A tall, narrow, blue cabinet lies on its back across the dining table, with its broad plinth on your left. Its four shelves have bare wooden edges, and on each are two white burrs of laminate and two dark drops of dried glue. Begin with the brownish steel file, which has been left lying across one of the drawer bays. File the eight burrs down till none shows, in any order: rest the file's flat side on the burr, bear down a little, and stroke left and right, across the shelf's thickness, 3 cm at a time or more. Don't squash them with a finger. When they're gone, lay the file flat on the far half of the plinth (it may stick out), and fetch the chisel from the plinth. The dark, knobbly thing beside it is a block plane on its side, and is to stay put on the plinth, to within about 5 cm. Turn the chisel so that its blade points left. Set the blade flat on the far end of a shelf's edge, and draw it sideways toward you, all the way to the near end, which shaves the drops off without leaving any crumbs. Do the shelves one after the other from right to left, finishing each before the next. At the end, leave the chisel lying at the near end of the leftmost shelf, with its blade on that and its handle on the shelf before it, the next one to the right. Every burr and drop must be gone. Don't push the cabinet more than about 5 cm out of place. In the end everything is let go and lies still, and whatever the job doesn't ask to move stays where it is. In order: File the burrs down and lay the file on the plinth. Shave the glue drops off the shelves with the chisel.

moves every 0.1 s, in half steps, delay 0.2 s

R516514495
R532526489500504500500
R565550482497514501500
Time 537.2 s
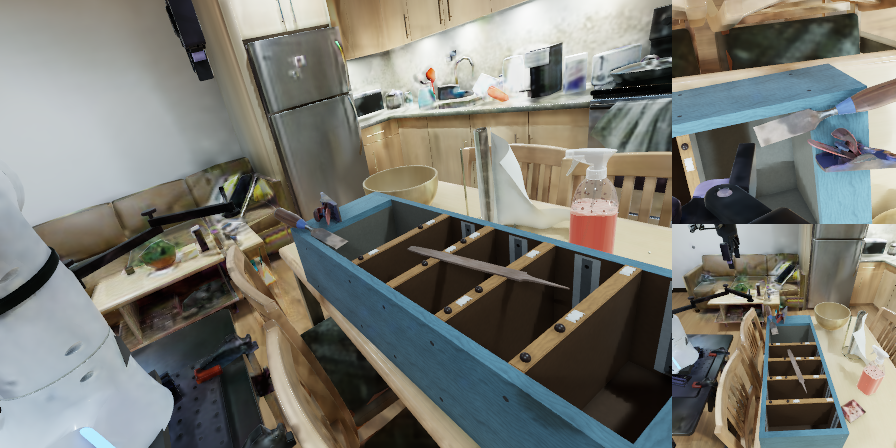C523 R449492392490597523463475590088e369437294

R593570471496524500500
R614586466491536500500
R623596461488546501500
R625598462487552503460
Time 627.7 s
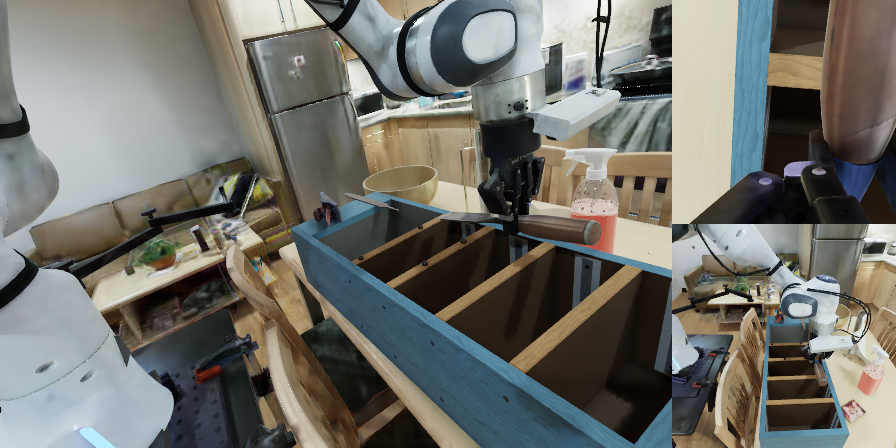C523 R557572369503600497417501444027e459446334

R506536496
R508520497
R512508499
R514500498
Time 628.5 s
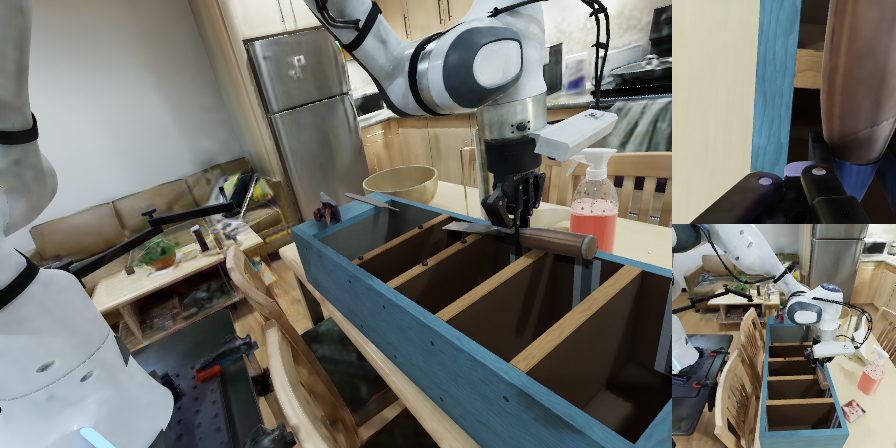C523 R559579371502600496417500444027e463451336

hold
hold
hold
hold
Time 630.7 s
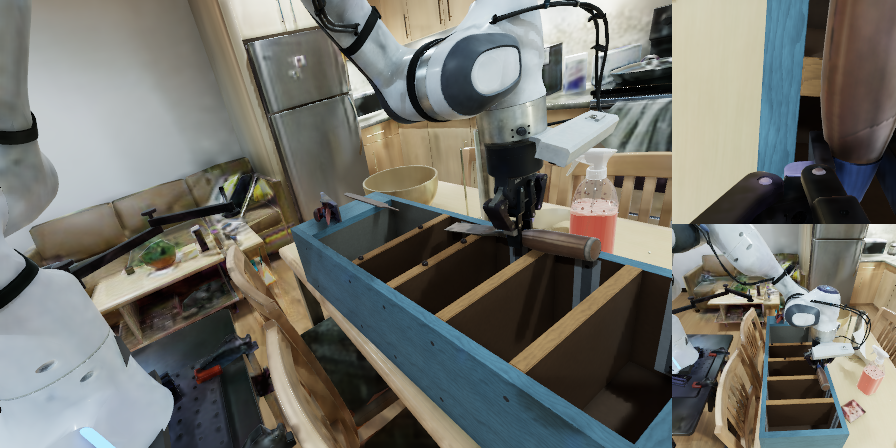C523 R560580371505600498417503445027e463451335

R404518447495498509490
R400516445495498509490e458458481
R388516439495498509490
R388518439495498509490
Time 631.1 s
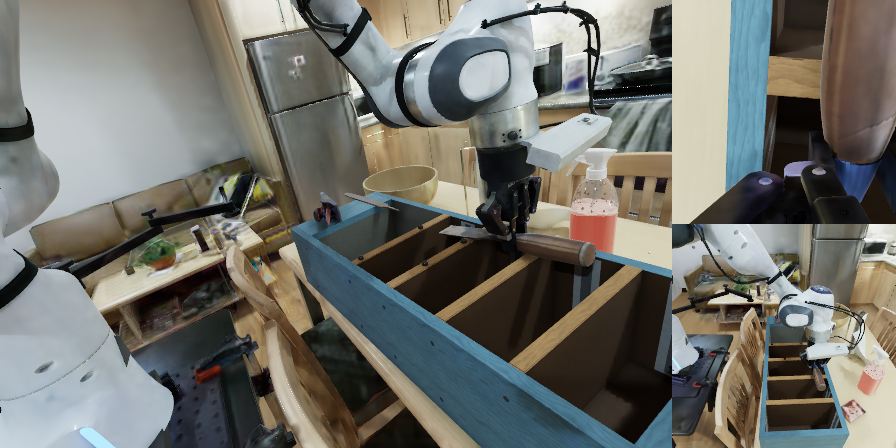C523 R554580368506600498417504445027e460447334

R393522441495498509490
R397518446496498507490
R402522446496498507490
R402524446496498507490
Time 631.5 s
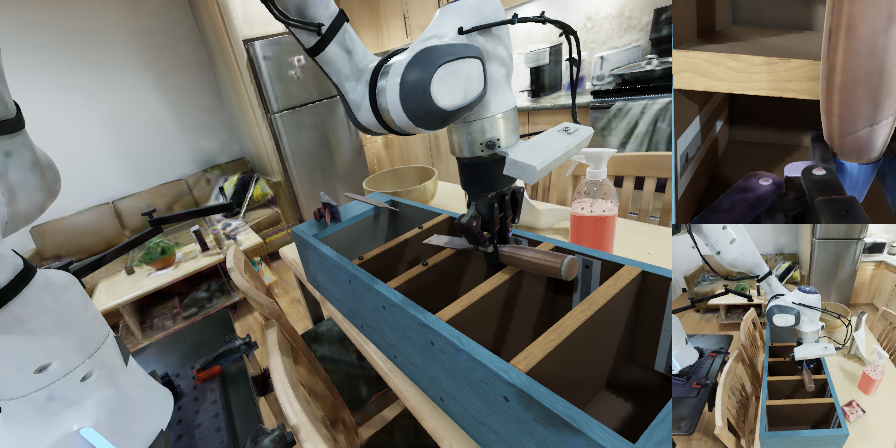C523 R546580363506600497417503445027e456443332

R396524440495498506490e458468485
R381524433495498506490
R380518432495498509490e446462482
R369520427494498508490
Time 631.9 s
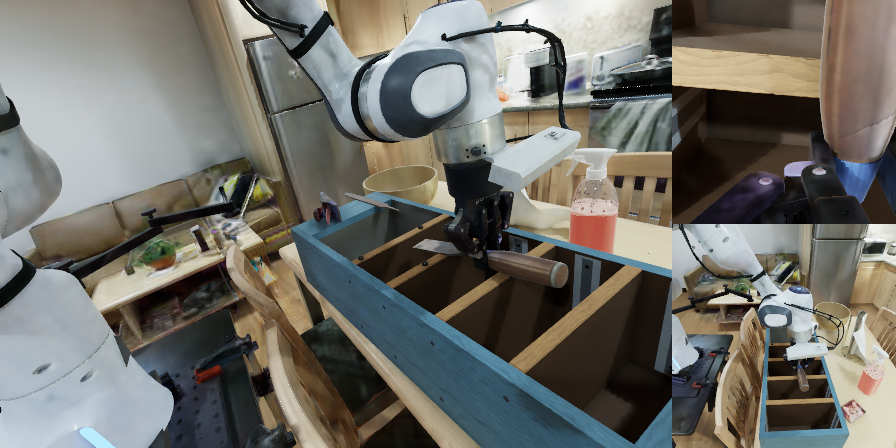C523 R542580361507600497417504444027e453440330

R367514426495498511490e436458481
R369514427495500511490e437458482
R371508428495500511490
R389504437495498509490
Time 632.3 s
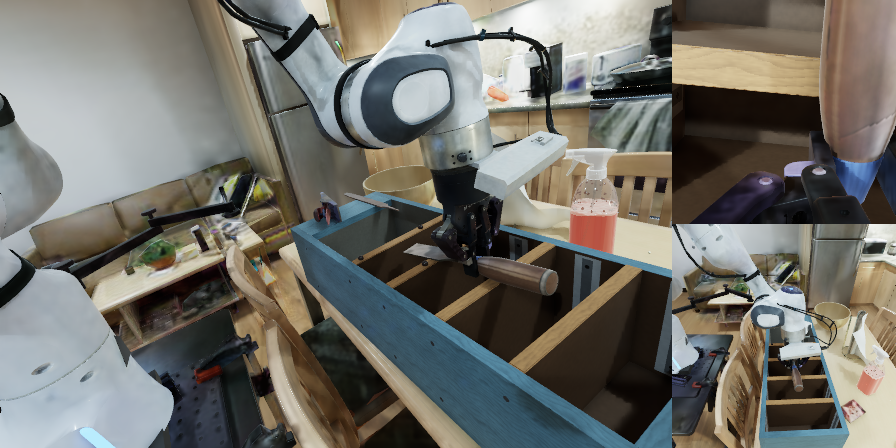C523 R535580357507600497417504444027e449438329

R392504439496498507490e439466483
R386506433496498507490
R400508440496498507490e447472484
R410512448496498507490
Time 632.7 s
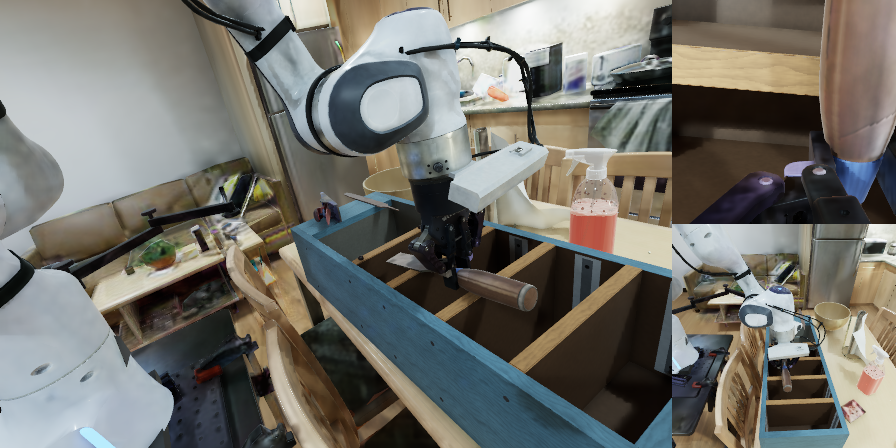C523 R527580352506600496417503444026e444434327

R422510456497498505490
R438510464497496505490
R445506467497496505490
R449504468497496505490
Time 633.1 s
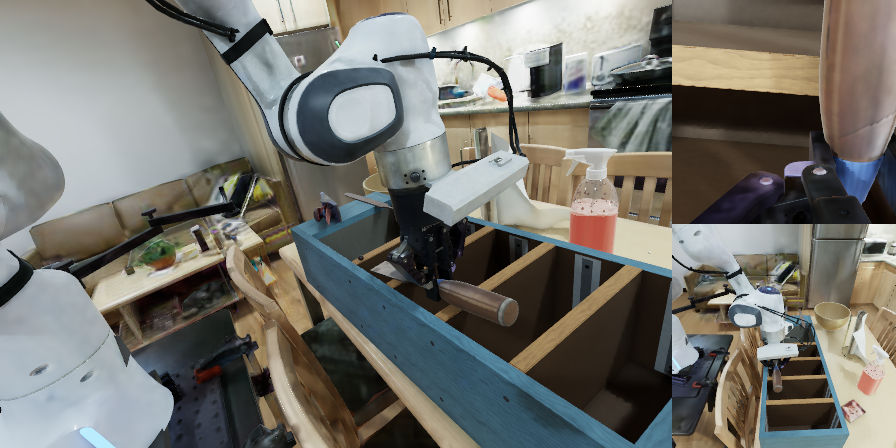C523 R520580349506600496417502444026e440432326

R451508468497498505490
R452510467497498505490
R453510469497496505490
R455512470496496507490
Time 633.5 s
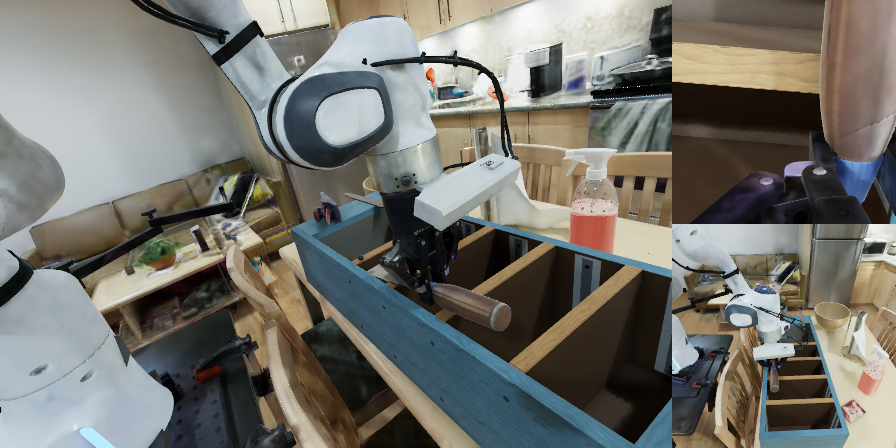C523 R517580348506600496417503444026e438431326

R455512470496496507490
R456512471496496507490
R500500500500500500490
hold
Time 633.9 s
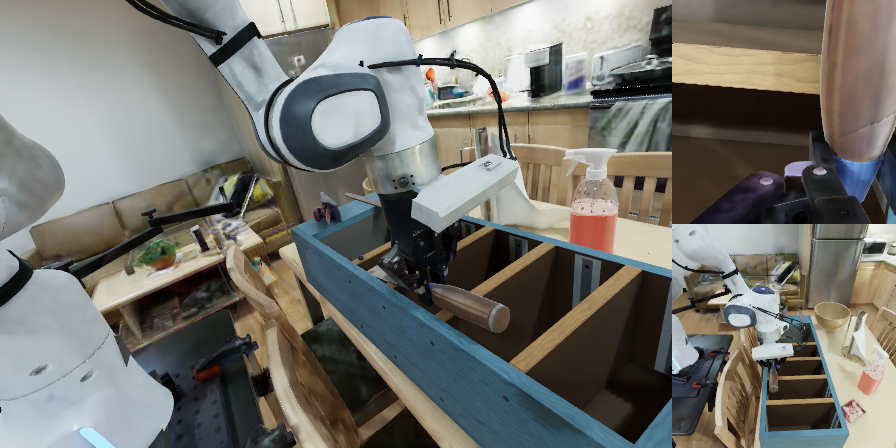C523 R517580347507600496417504444026e438431326

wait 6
R500480500
R500460500
R512448520
R522436536
R540444572
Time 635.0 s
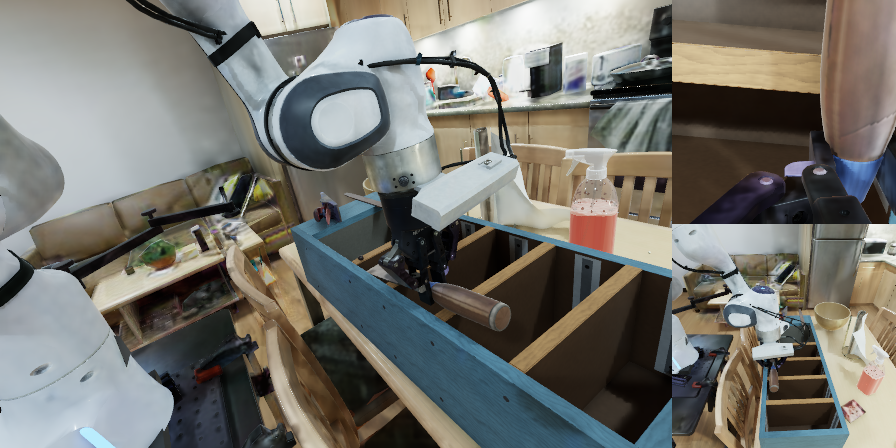C523 R518579348508600496417504444026e437431326

R555456600500502504490
R566472621499504506490
R577490631498504508490
R584502635498504508490
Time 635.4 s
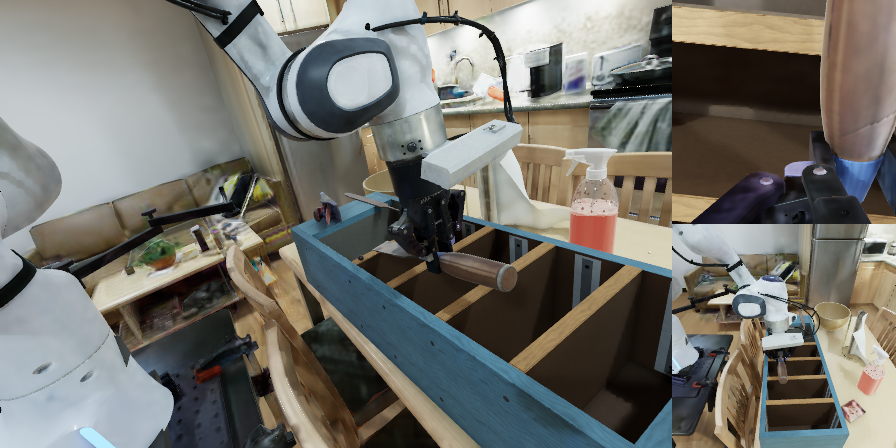C523 R525571359509600496418505444026e438432329

R590510633497504510490
R592512628497504510490
R593512621496504507490
R582516604496504507490
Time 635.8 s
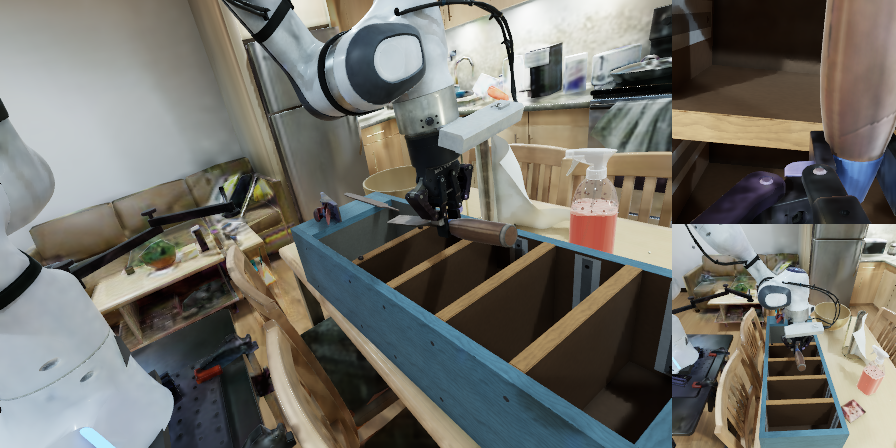C523 R536571379506600496417503444026e447437335

R567522588496504507490
R544532556496504504490
R526542529496504504490
R510540507
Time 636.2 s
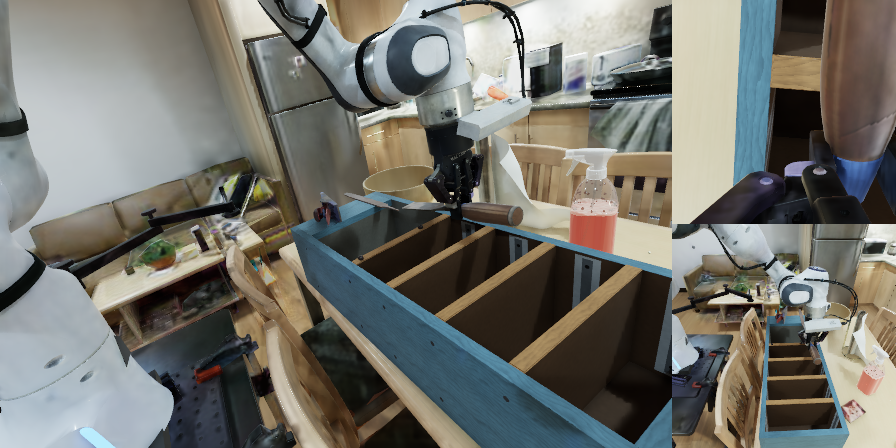C523 R544573393505600496417502444026e455445341

R503534495
R504516493
R507504495
R510496498
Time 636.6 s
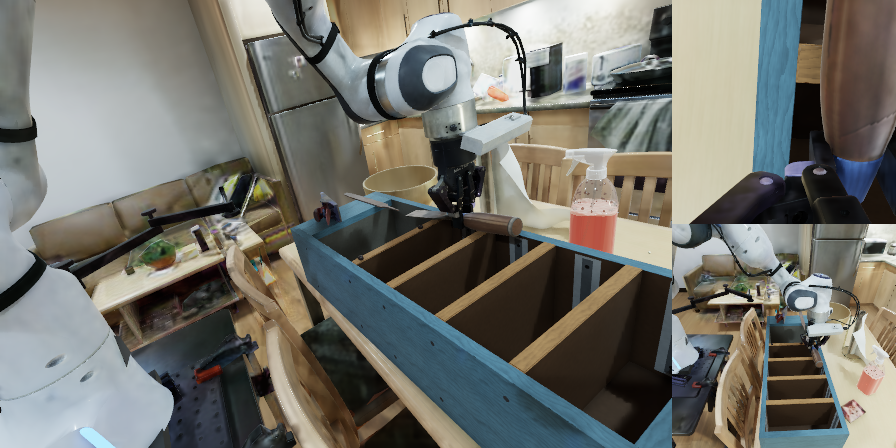C523 R545580395503600495417499445026e459450344

R510494498
R508496497
R508496497
R506496496
R504498497
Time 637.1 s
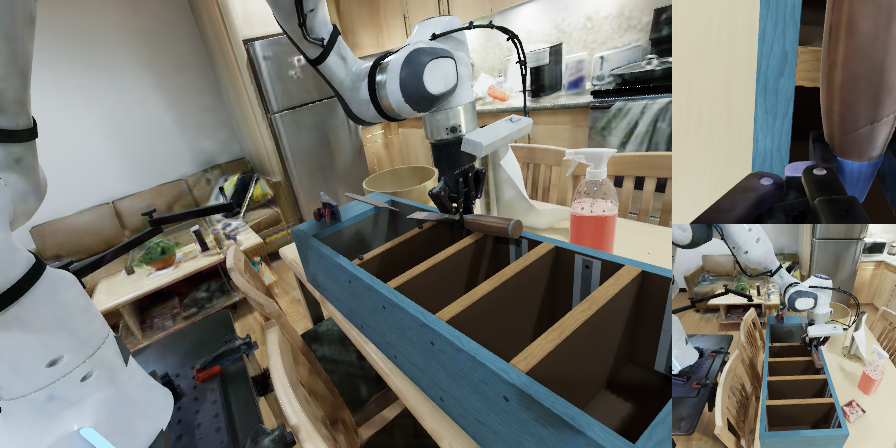C523 R545580395503600495416499445026e459450344

hold
hold
hold
hold
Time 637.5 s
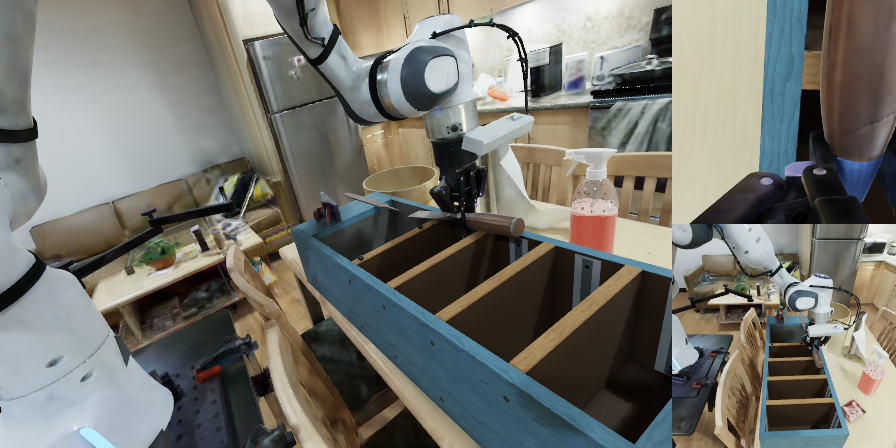C523 R546580395504600494416500446026e460450344

hold
hold
hold
hold
hold
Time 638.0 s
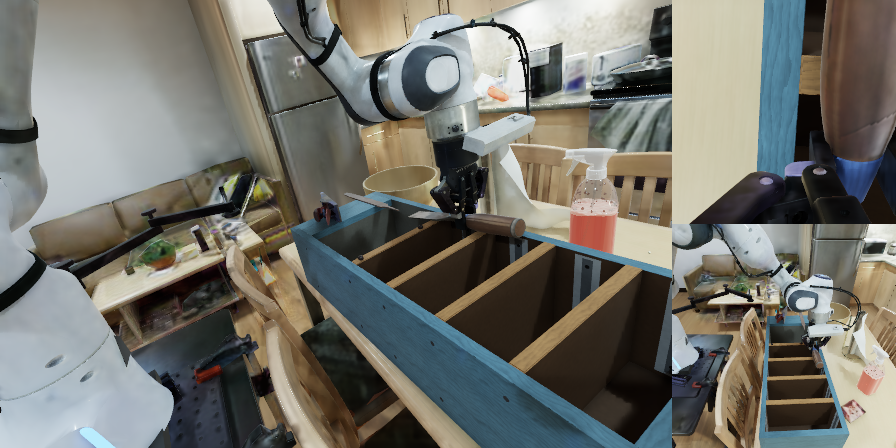C523 R546580395503600494416499446026e460450344

hold
R499502502
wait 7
R494526495
R486530488
R471530481
R455524473
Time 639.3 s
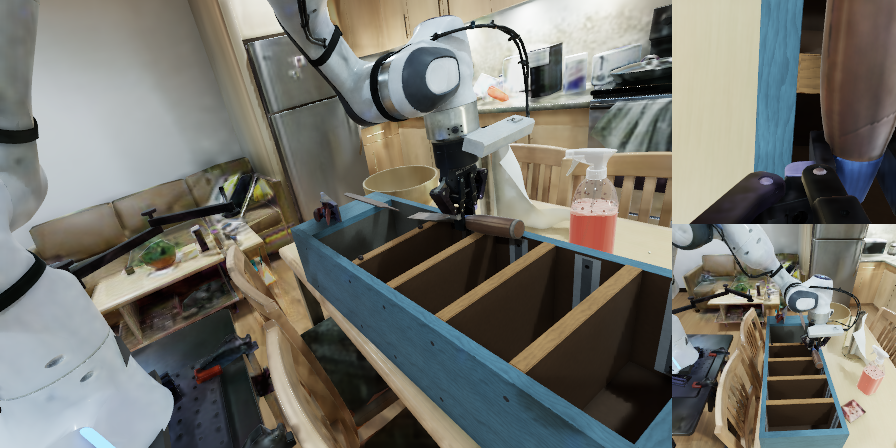C523 R546580395503600494416499446026e460450344

R440522463
R424520455500498500490
R412518449
R406514446
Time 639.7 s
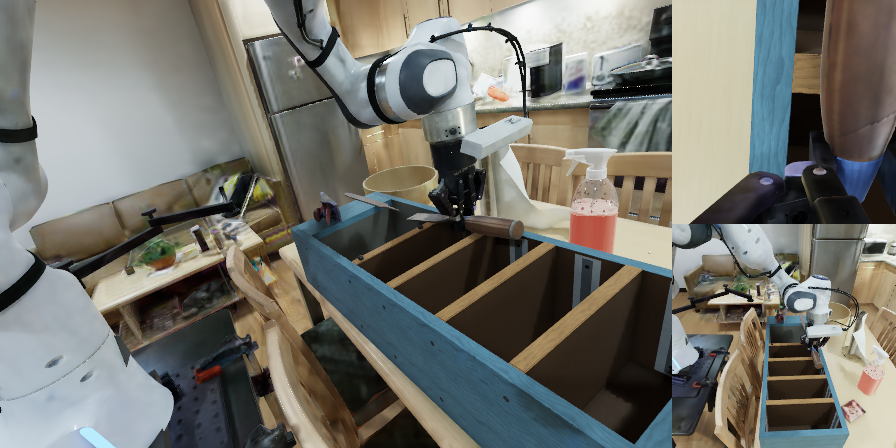C523 R545581394504600495416501445026e459449343

R405518445
R405516445
R404514442
R404512442497502501490
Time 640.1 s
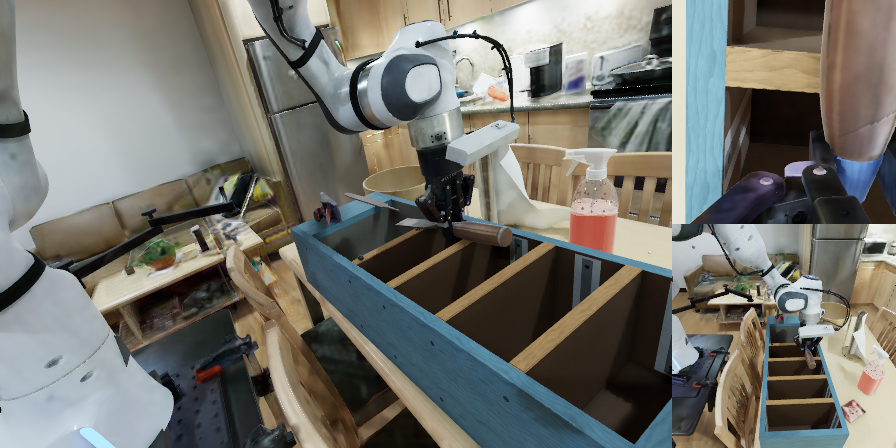C523 R538581390505600495417501444026e455445341

R406508443
R406508446
R409506445
R413506447
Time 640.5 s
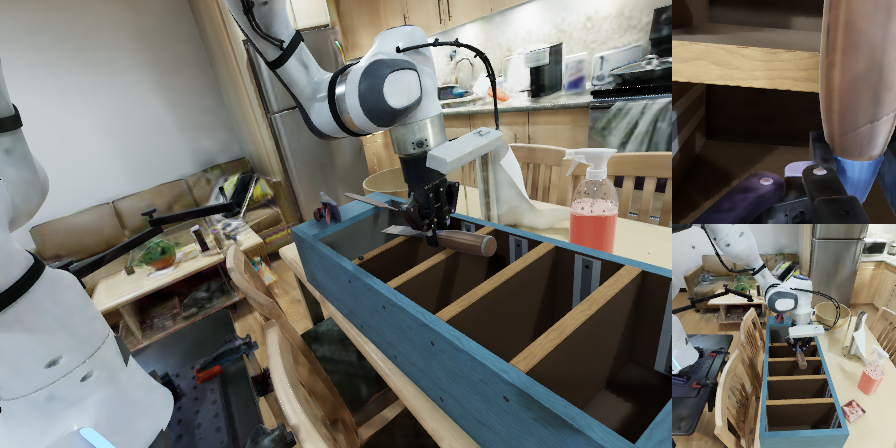C523 R529581385504600493417500444026e450441339

R415508446
R415506446498500499490
R415506446
R415504446
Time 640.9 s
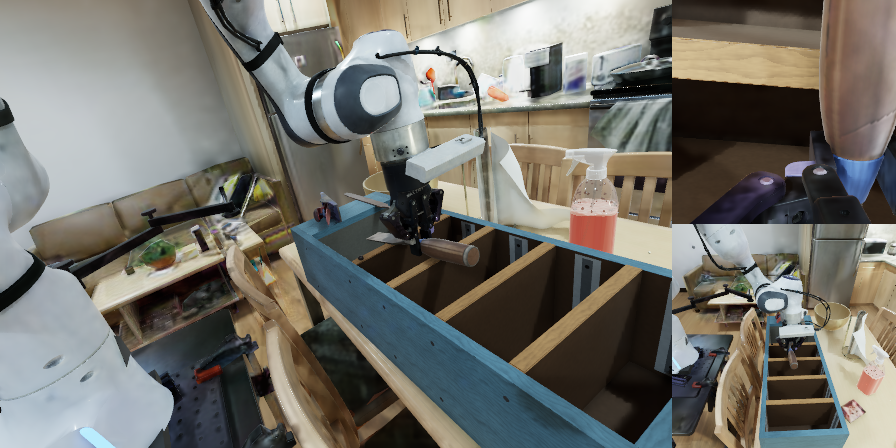C523 R521581381504600493417499444026e445437337

R415504446
R416506444
R420506446
R427506449
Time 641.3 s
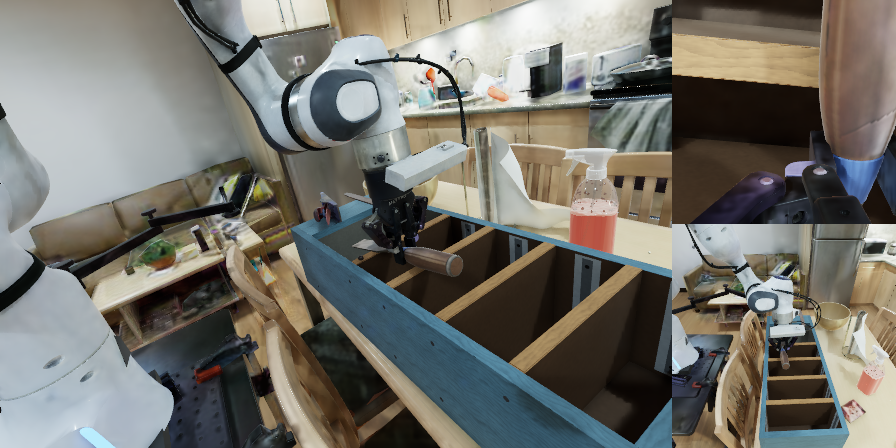C523 R511581376504600492418499443026e440434335

R433504455
R446506461
R447508462
R451512464
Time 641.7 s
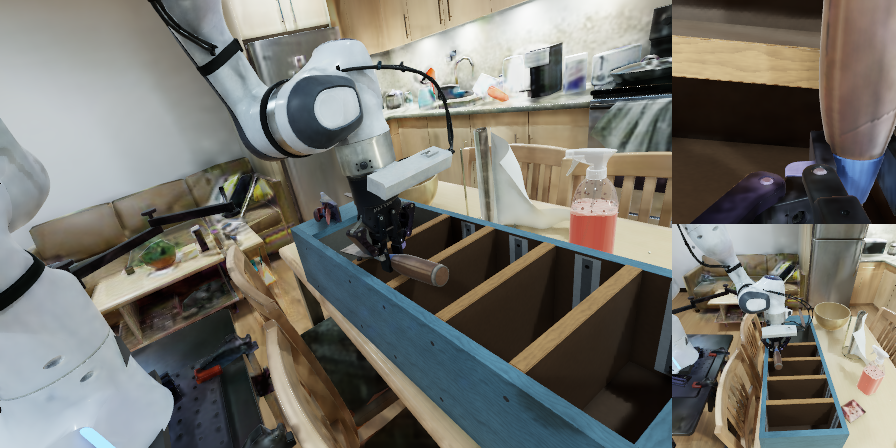C523 R506581373504600492418499443026e437432333

R452510467
R450508466
R450508466
R448508465
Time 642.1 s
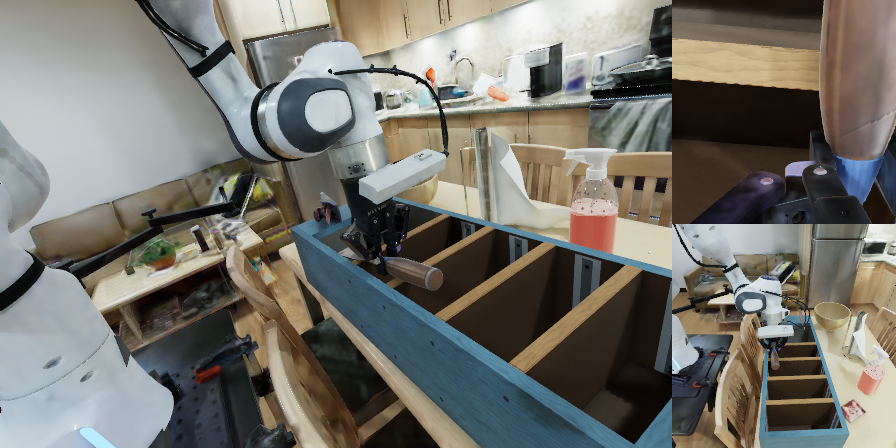C523 R504581372505600493417500444026e435431333

R447508464
R448508465
R452512467
R453514469
